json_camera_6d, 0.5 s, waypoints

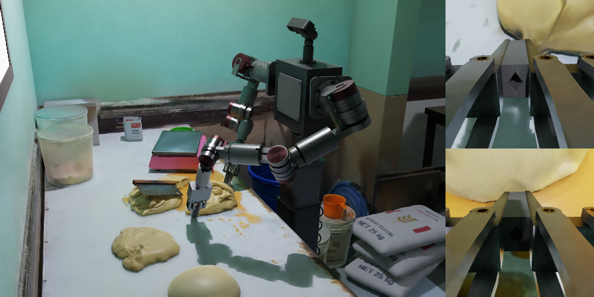R 18 168 2116, -30 95 5, -68 -25 69, 0. L -118 266 1846, -18 65 73, 94 -11 33, 0. Camera 907, 0 -94 -34
{"right": {"position": [0.018, 0.168, 2.116], "rotation": [-0.670, -0.177, -0.721, -0.678, -0.249, 0.691], "gripper": 0.000}, "left": {"position": [-0.118, 0.266, 1.846], "rotation": [-0.301, -0.748, 0.591, 0.936, -0.113, 0.333], "gripper": 0.000}}

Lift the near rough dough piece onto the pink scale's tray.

{"right": {"position": [0.016, 0.166, 2.114], "rotation": [-0.670, -0.182, -0.720, -0.675, -0.253, 0.693], "gripper": 0.000}, "left": {"position": [-0.116, 0.265, 1.851], "rotation": [-0.298, -0.745, 0.596, 0.939, -0.119, 0.322], "gripper": 0.000}}
